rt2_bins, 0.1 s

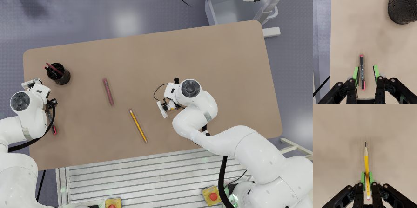R 474 -146 53, 0 1 -100, 95 32 1, 6. L 535 471 67, 8 6 -99, 28 -96 -3, 31. Camera 253 5 1494, 16 -2 -99, -14 -99 0

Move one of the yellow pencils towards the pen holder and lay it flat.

0 132 139 128 127 128 121 254 125 130 125 126 132 125 155
